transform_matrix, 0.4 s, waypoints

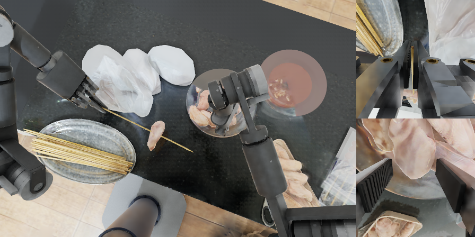R 556 -198 39, 11 -25 -96, 98 -11 14, 51. L 441 180 110, -19 -50 -84, 98 -9 -16, 3. Camera 371 -88 832, 16 6 -99, 35 -94 0
right matrix: 0.142 0.983 0.112 0.556 0.962 -0.110 -0.251 -0.198 -0.235 0.144 -0.961 0.039; gripper: 0.051
left matrix: -0.003 0.982 -0.190 0.441 0.859 -0.095 -0.503 0.180 -0.511 -0.164 -0.843 0.110; gripper: 0.003

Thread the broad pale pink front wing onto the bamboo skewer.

right matrix: 0.143 0.983 0.112 0.556 0.961 -0.111 -0.251 -0.198 -0.235 0.144 -0.961 0.039; gripper: 0.047
left matrix: -0.001 0.982 -0.190 0.441 0.859 -0.097 -0.502 0.180 -0.511 -0.164 -0.844 0.110; gripper: 0.000
